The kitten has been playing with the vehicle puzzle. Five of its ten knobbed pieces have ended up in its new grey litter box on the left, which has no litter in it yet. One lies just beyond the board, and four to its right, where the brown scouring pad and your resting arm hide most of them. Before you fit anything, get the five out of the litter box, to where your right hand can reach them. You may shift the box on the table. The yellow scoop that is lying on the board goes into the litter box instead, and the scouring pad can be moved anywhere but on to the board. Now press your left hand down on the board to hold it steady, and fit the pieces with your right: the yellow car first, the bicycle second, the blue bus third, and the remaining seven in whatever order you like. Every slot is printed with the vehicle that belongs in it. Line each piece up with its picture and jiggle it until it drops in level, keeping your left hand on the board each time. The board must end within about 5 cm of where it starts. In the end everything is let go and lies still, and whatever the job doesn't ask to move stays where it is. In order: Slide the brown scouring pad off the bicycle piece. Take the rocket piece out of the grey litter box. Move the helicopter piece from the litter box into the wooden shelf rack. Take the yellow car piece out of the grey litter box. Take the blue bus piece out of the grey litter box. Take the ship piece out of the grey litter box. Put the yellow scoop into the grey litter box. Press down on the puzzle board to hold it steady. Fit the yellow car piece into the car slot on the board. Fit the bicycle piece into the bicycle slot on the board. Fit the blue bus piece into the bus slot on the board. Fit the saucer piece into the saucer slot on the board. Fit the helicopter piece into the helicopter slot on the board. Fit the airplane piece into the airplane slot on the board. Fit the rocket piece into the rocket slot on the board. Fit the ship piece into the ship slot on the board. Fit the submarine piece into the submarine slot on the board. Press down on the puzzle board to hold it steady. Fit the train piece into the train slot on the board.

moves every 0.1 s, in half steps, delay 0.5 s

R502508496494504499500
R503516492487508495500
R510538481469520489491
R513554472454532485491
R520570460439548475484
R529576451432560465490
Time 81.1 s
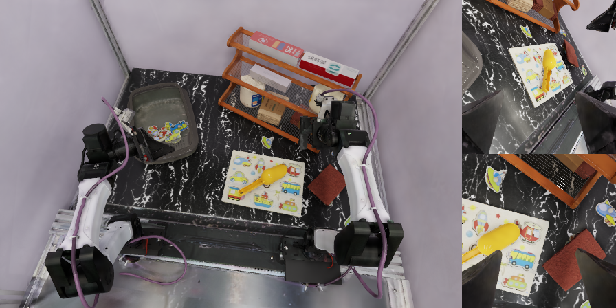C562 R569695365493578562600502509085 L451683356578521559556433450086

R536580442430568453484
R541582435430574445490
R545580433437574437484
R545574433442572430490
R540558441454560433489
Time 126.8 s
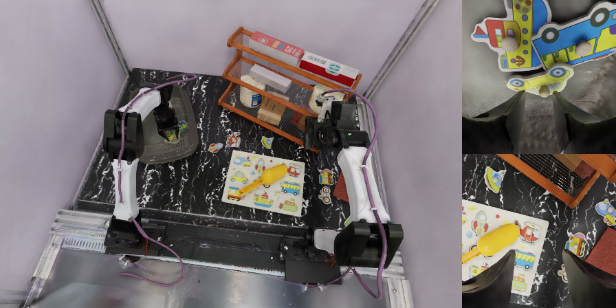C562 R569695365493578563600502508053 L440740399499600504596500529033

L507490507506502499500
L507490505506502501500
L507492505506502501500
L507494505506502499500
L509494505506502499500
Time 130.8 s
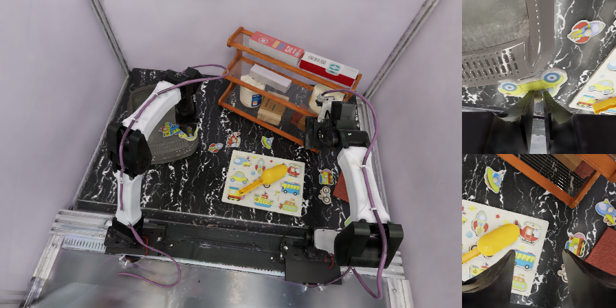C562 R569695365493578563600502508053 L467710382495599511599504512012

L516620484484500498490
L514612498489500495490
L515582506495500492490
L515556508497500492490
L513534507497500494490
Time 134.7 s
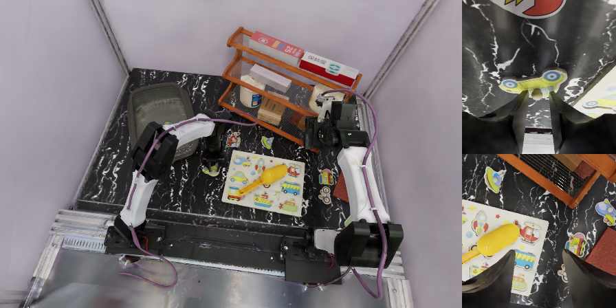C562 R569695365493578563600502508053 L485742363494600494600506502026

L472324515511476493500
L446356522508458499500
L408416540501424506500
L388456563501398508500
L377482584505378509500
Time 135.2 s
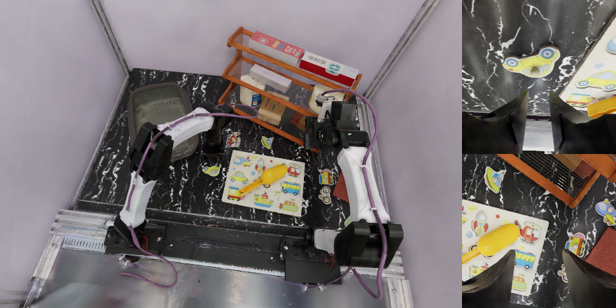C562 R569695365493578563600502508053 L486733364495600495600505502026

L374488596511368509500
L376492600515364506500
L380494602517362506500
L392496611521364504500
L403498621526366501500
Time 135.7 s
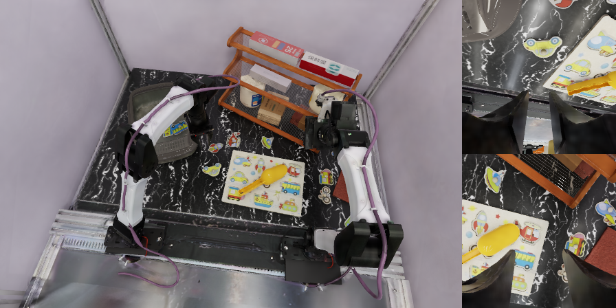C562 R569695365493578563600502508053 L475709375499600499593501536026

L436510630526380499506
L460530633524394499506
L488566610510420501507
L499592585498442504500
L502604550487464508500
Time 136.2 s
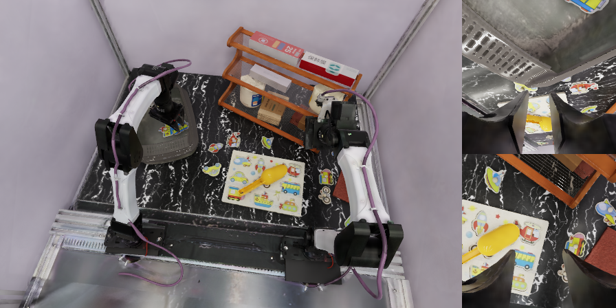C562 R569695365493578563600502508053 L450709393495600500538502593026

L501606528479478510500
L497582510481486512500
L496558496483492510500
L495532489489494509500
L495516491495496509500
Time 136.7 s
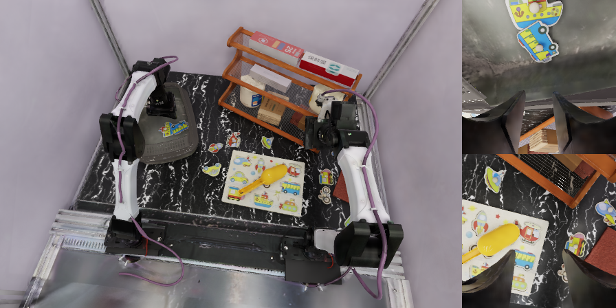C562 R569695365493578563600502508053 L443719412494600503486496599033

L497512494499496506500
L497512494499498506500
L497512494499498506500
L498508498501498506500
L498508500501498506500
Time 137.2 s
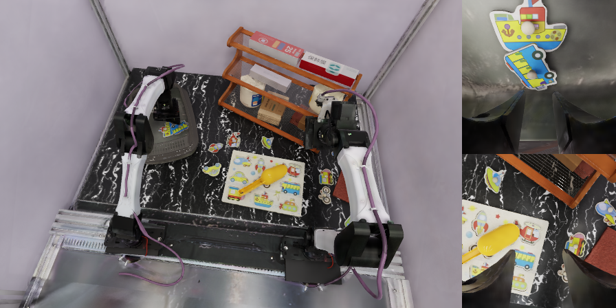C562 R569695365493578563600502508053 L443733416492599492480506598033

L498508500501498506500
L498508500501498506500
L500508500501498506500
L502506500
L504502500
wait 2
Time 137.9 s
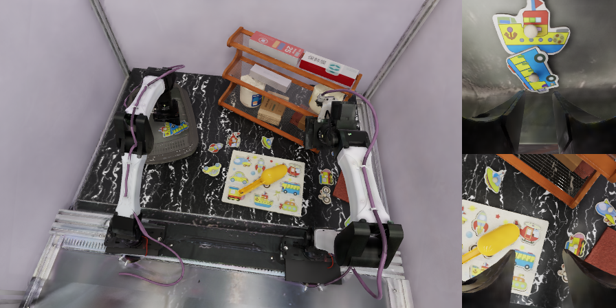C562 R569695365493578563600502508053 L443734415491599491479507598033

hold
hold
L501504494504512502500
L505512487506524503500
L505510489508522501500
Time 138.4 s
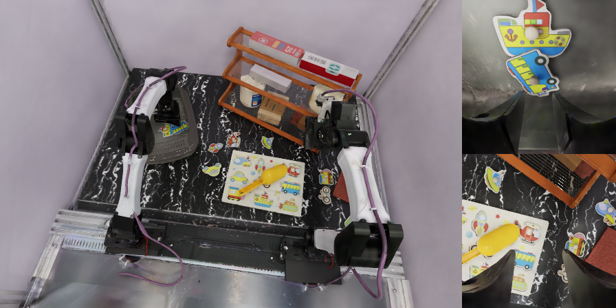C562 R569695365493578563600502508053 L443735415488599491479506597033

L509488509514518498500
L508480521516512496500
L506488517512508499500
L503492510508508499500
L503492508508506499500
L503494508506506499500
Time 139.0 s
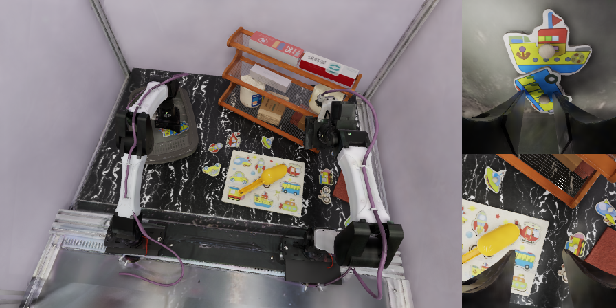C562 R569695365493578563600502508053 L443741411486598489484509598034

L501496506506506499500
L501496506504506500500
L503494506504506500500
L502494504504506500500
L502494504504506500500
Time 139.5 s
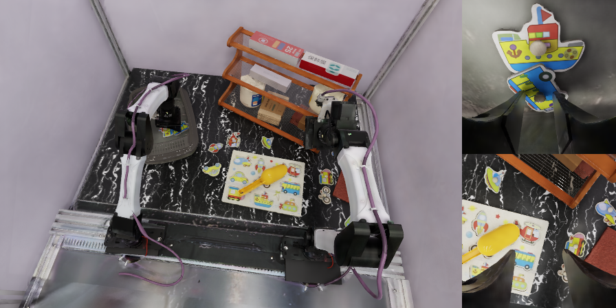C562 R569695365493578563600502508053 L443742412486599493486505599034

L502494504504506500500
L500494504
L502494504
L500496502
L500496502
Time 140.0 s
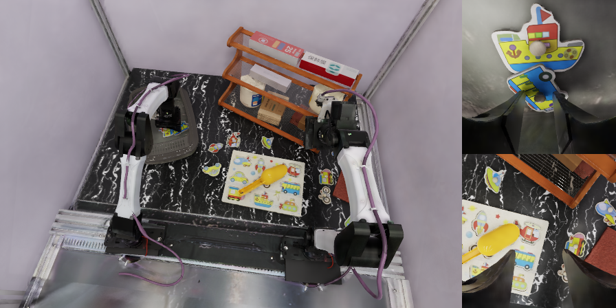C562 R569695365493578563600502508053 L443742412486599493486505599034

L500496500
L500496500
L500494500
L500496500
L500496500
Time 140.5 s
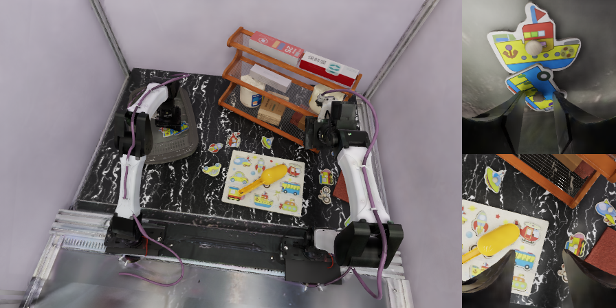C562 R569695365493578563600502508053 L443742413486599495489504599034

L500496500
L500496500
L500496500
L500496500
L500496502
L500496502
L500496502
L500496504
L500496504
L500496504
L500496504
L500496504502498500466
L500496504502498500466
L500496504500500500478
L500498502500500500488
L500498502500500500488
L499506494496500500488
L499500492
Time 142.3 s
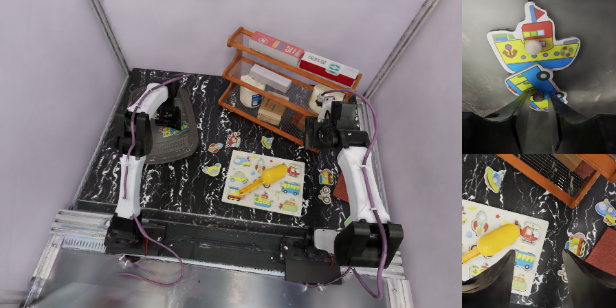C562 R569695365493578563600502508053 L443742413486599495489503599017

L497492492
L489476495
L482462498
L472436501504500500490
L466420498508500499490
L456400483510508499490
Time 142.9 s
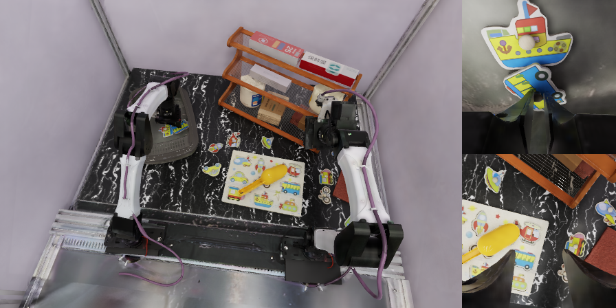C562 R569695365493578563600502508053 L444740414487599497489501599013

L451380473512518499490
L454396445502546500490
L459426418492570503490
L478472396479598506490
L497502386472618505490
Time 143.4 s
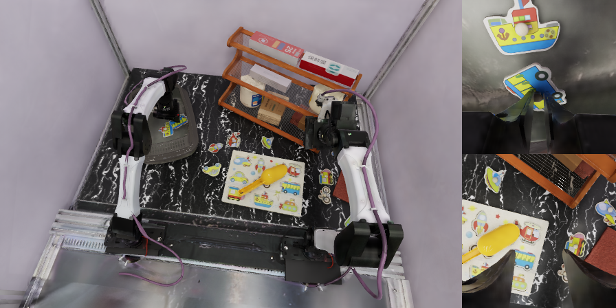C562 R569695365493578563600502508053 L443730416487599501489497599013

L524512389474632503490
L540510391478640500490
L557502397484646498490
L566498404489648495490
L563498411493648495490
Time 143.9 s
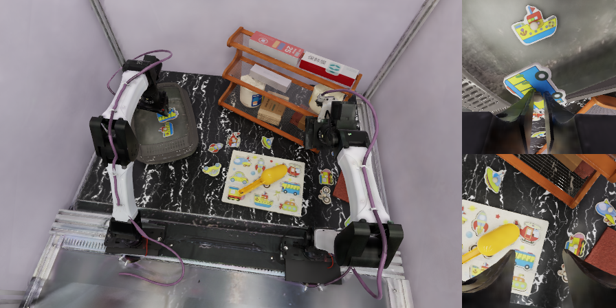C562 R569695365493578563600502508053 L436711408487599510513491599013

L557502413495646494490
L555504417497644494490
L555504419497644492490
L558504421499642492490
L558506421499642492490
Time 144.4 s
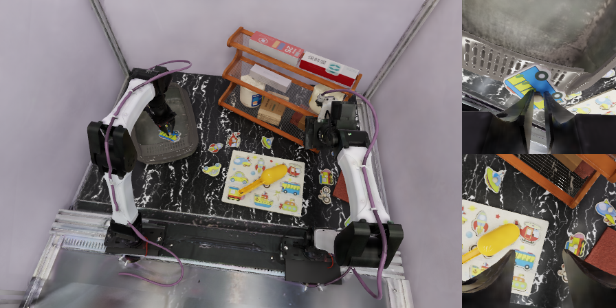C562 R569695365493578563600502508053 L443711386489599504579506561013

L556514423501636492490
L554520428501630492490
L546548447501608492490
L538572464501586492490
L528608485499556492490
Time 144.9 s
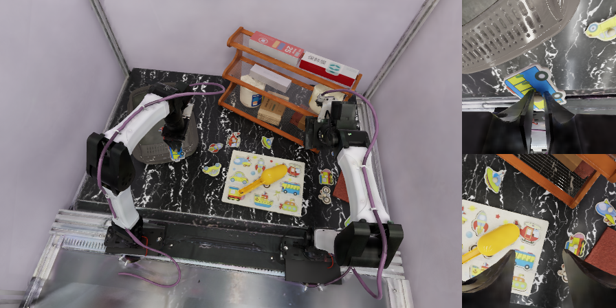C562 R569695365493578563600502508053 L455708365496600508596507471013

L522630500501534492490
L523632511501518490490
L526628517503512488490
L530606519503508488490
L526586513501506490490
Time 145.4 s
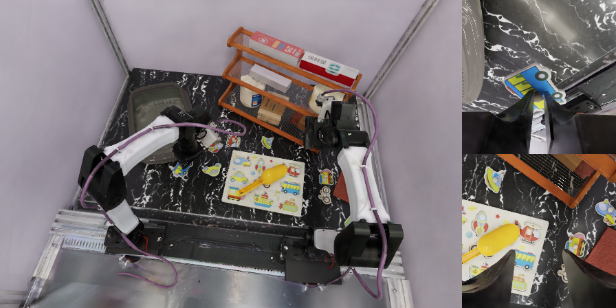C562 R569695365493578563600502508053 L462713350502600508556506417013

L523560511499506490490
L521548506497506492490
L514542500495506494490
L509542493493506495490
L507540491492506497490
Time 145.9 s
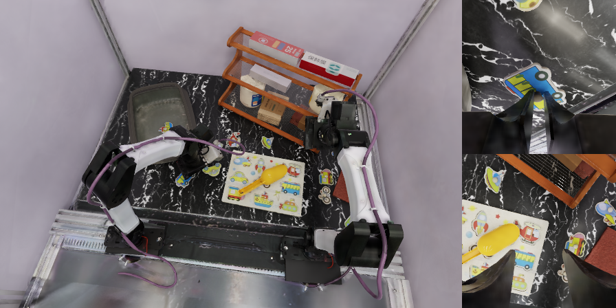C562 R569695365493578563600502508053 L462733350503600509549506413013

L507540489492506497490
L507536491492504497490
L505534489492504497490
L505532489490504497490
L505530487490504499490
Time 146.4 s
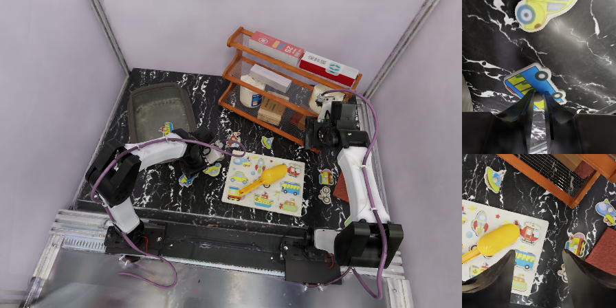C562 R569695365493578563600502508053 L463737352506599512548508413013

L505530487490504499490
L505530487490504499490
L505526489492504499490
L503516492494504497490
L504506498
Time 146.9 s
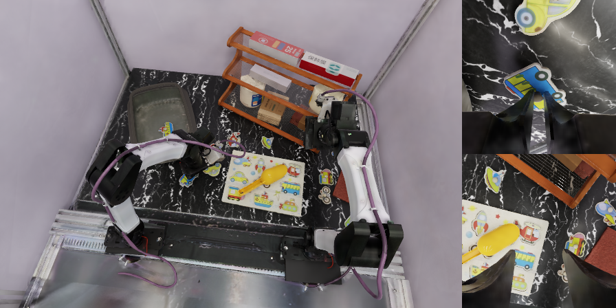C562 R569695365493578563600502508053 L464738352506599513548508413013

hold
hold
hold
hold
hold
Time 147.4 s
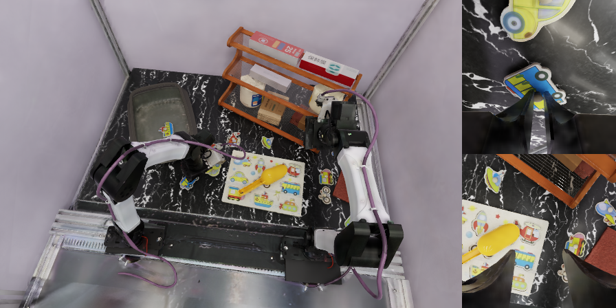C562 R569695365493578563600502508053 L464741351506599508547504412013

L498498500500500502515
L498498498500500502515
L498498500500500502514
hold
hold
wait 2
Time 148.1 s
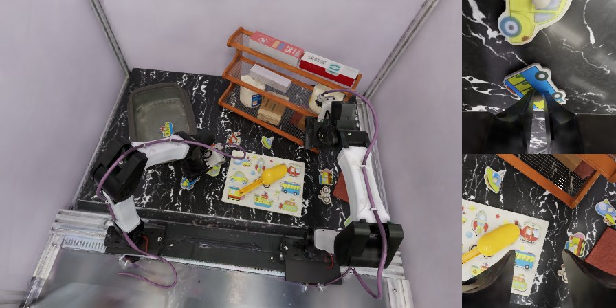C562 R569695365493578563600502508053 L465742351508599508546503411019

L498486500
L498474500
L495440507502498500500
L496406517
L491362527506494497500
L484334534508490497500
L465340546506484497500
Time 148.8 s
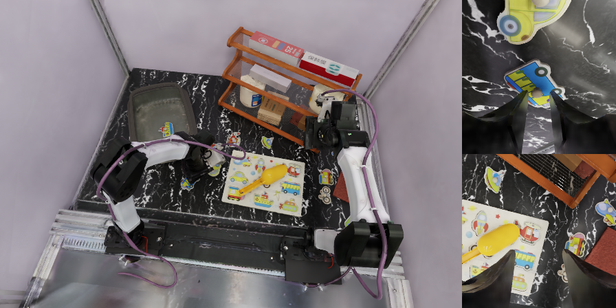C562 R569695365493578563600502508053 L464741350507599507546503411026

L447360548504478500500
L425406567502468500500
L417440586504460500500
L414480610508452495500
L416506630509448493505
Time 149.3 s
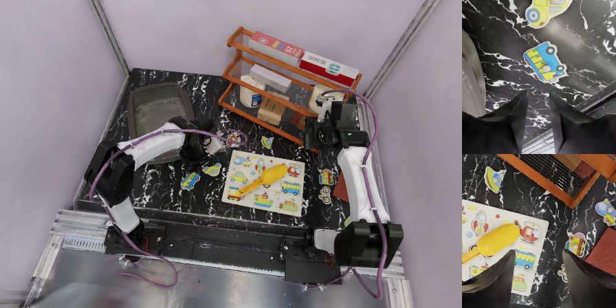C562 R569695365493578563600502508053 L466723356510599511549505413026

L419516642513444487506
L425512655520442482505
L436520652524444479500
L449530640526450477500
L467558616524458477500
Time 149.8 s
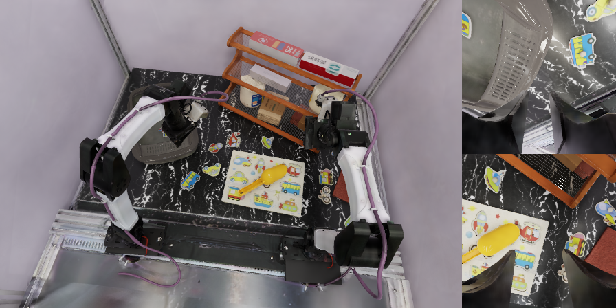C562 R569695365493578563600502508053 L452707374509598518568507427027

L479578599522466479500
L489586582520472482500
L492590569516478484500
L496570557515482486500
L500548550517486488500
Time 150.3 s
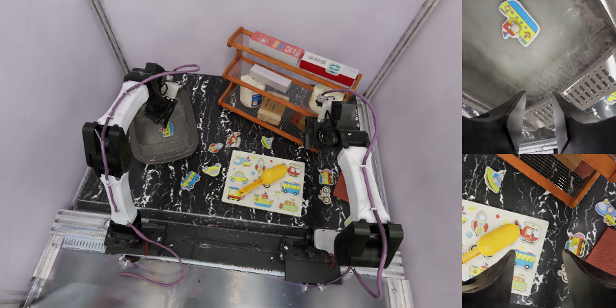C562 R569695365493578563600502508053 L435714398507596527589507455032

L502526540515490490500
L504516532513492491500
L503512526511494493500
L502516518507494493500
L502512516505496493500
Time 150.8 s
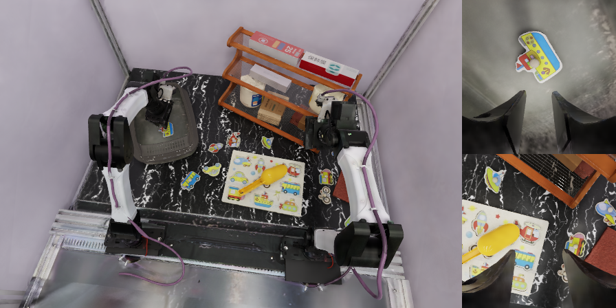C562 R569695365493578563600502508053 L432730408508594532595503468032

L502508516505496493500
L502506514505496493500
L500504514505496493500
L500504514506496495500
L499504512506496495500
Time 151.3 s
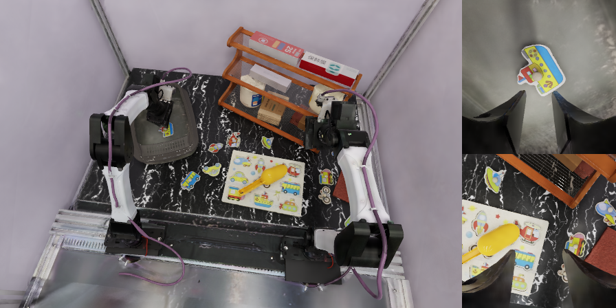C562 R569695365493578563600502508053 L432733410509593536595503470032

L501504508
L502504504
hold
hold
hold
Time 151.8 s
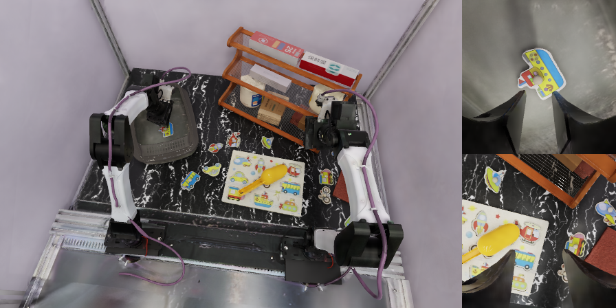C562 R569695365493578563600502508053 L432734411510592537596501471032

hold
hold
L498508496498500502500
L496516496498498504500
L496520496
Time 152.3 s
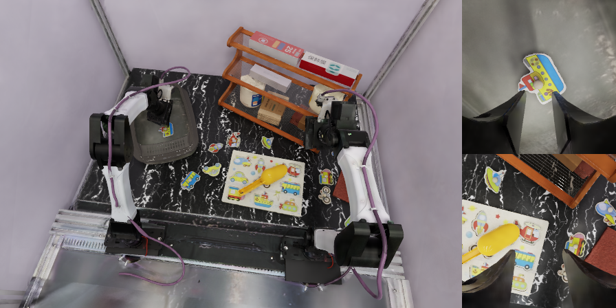C562 R569695365493578563600502508053 L432734412511591539596501472032

L496520500
L496518502
L497516506
L496514504
L496514504
L496510504
L496508504
L496504504
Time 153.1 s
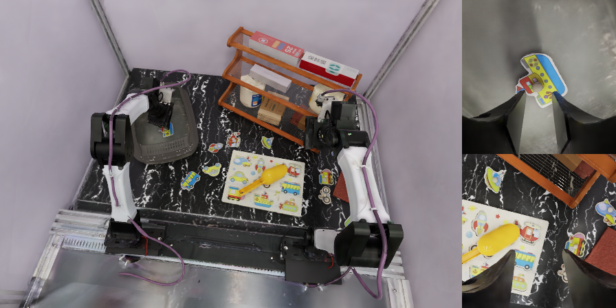C562 R569695365493578563600502508053 L432738411511592537596500472032

L496502504
L496500502
L496500502
L496500502
hold
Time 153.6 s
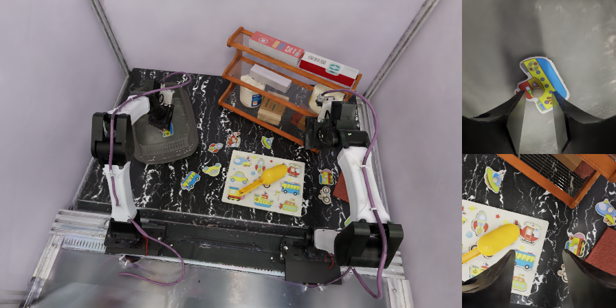C562 R569695365493578563600502508053 L432740412511592538596500472032

hold
hold
hold
hold
hold
L500498500500502500468
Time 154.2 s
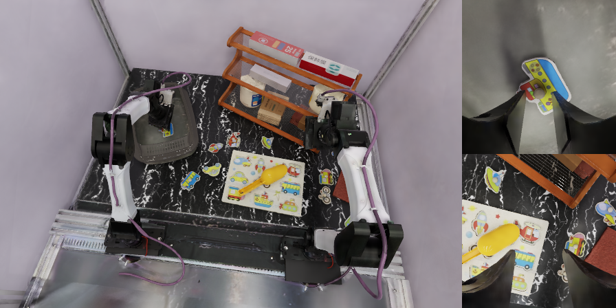C562 R569695365493578563600502508053 L432741412510592538596501473032

L500498500500500500468
L500498500500500500479
L500498500500502500488
L500498500500500500488
L500498500500502500488
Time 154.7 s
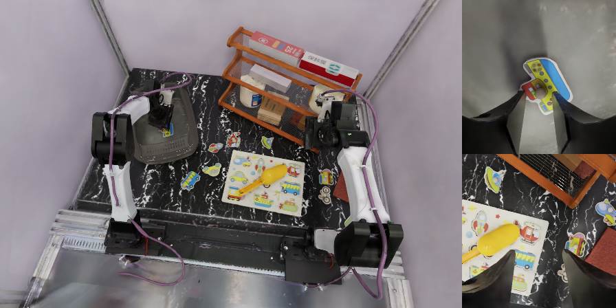C562 R569695365493578563600502508053 L431741412509592538596502473027

L502486500
L500474500
L505436493
L507400489500504500490
L516352480500506502490
L525314469502510502490
L538302447502516502490
L548310426500522502490
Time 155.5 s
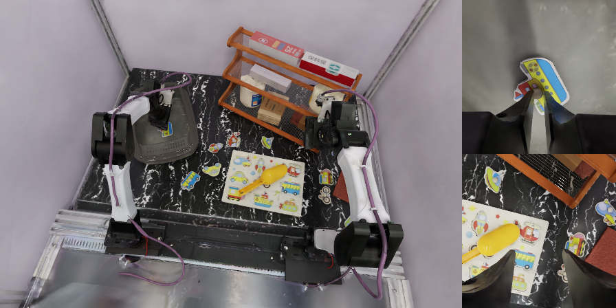C562 R569695365493578563600502508053 L431740412509592538596502473013

L560358391492534505490
L570400369489544505490
L586444348487556508490
L597472336489564505490
L602486332490570503490
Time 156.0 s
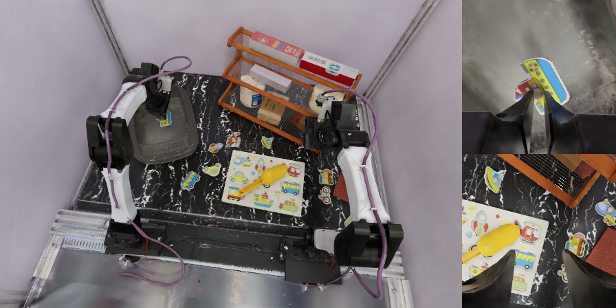C562 R569695365493578563600502508053 L435717411510591539595503470013

L605488337494572499490
L602488348498570496490
L600490352501570494490
L590508367503562492490
L582526386503556490490
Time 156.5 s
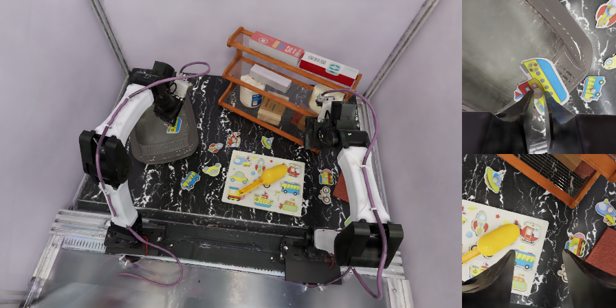C562 R569695365493578563600502508053 L451704388516594531583504444013

L565556418505544487490
L554580444505536487490
L544598463507528487490
L546604475510524485490
L547594485512522483490
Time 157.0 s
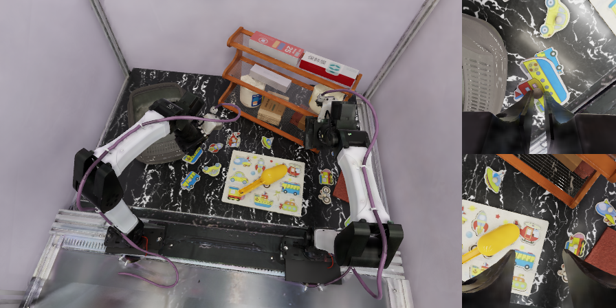C562 R569695365493578563600502508053 L470706359526595518551502414013

L549588491510520483490
L546564497508516483490
L540546500508514485490
L530524503507510487490
L525512503505510487490
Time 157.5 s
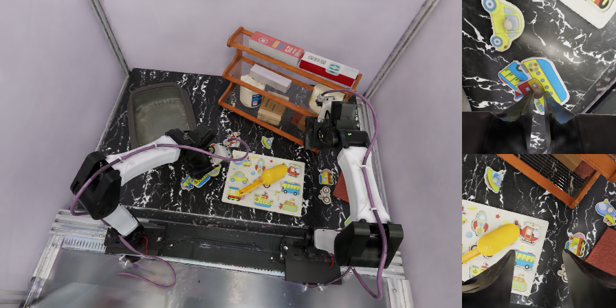C562 R569695365493578563600502508053 L475726346529595511534501406013

L518510500501508492490
L511512495499508494490
L507510493500506496490
L507508491498506496490
L507506491498506496490
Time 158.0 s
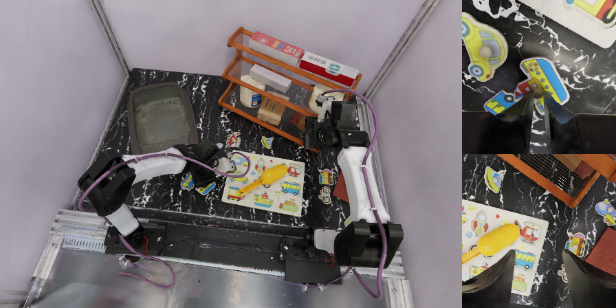C562 R569695365493578563600502508053 L479738344533594513529503404013

L507504491498506496490
L507502491498506496490
L505502491498506496490
L505502491498506496490
L505502489498506496490
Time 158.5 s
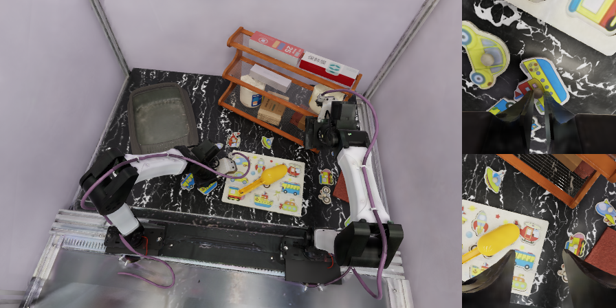C562 R569695365493578563600502508053 L480740345535593514528504404013

L505500491498506498490
L503498494
L504498498
hold
hold
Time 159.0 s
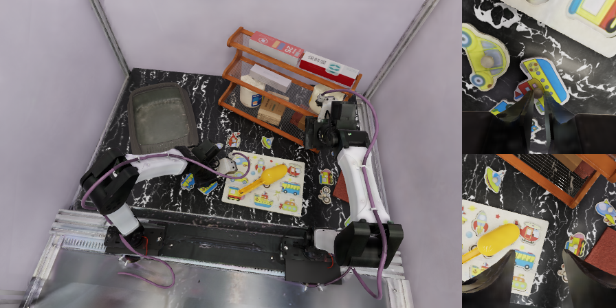C562 R569695365493578563600502508053 L481740345536592514528504404013

hold
L500498500500498500515
L500498500500498500515
L500498500500498500514
hold
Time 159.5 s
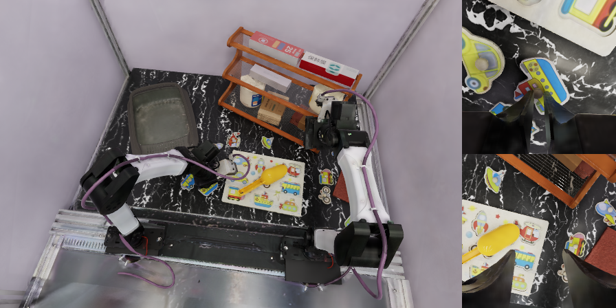C562 R569695365493578563600502508053 L481740344537592512526502403013

hold
hold
hold
L500488502
L500476502
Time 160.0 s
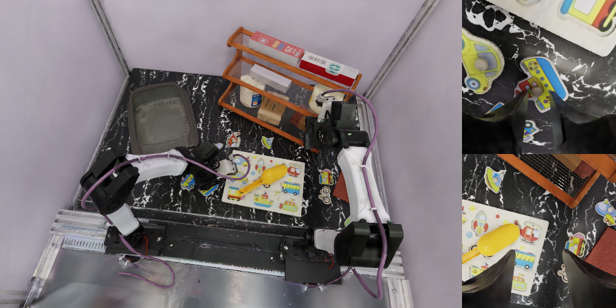C562 R569695365493578563600502508053 L481740344537592512525502403027

L512454503
L525432505502494500500
L563420507502486500506
L587422506502480500506
L617442507500470504511
L632474508495462509507
L636494509493454513511
L636498511495452511506
